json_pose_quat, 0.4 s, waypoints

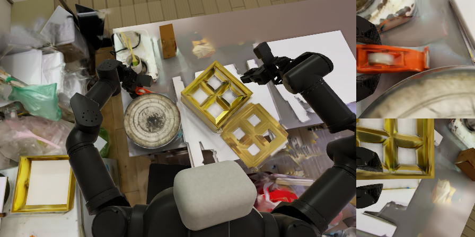R 594 -222 204, 32 34 -88, 73 -69 0, 22. L 546 304 31, -4 -17 -98, -98 19 0, 47. Camera 155 69 1102, 23 1 -97, 5 -100 0
{"right": {"position": [0.594, -0.222, 0.204], "rotation": [0.096, -0.891, -0.385, -0.222], "gripper": 0.022}, "left": {"position": [0.546, 0.304, 0.031], "rotation": [0.069, 0.632, -0.770, 0.055], "gripper": 0.047}}

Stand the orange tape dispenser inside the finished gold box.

{"right": {"position": [0.595, -0.223, 0.204], "rotation": [0.099, -0.889, -0.388, -0.223]}, "left": {"position": [0.552, 0.295, 0.037], "rotation": [0.069, 0.633, -0.769, 0.058], "gripper": 0.002}}
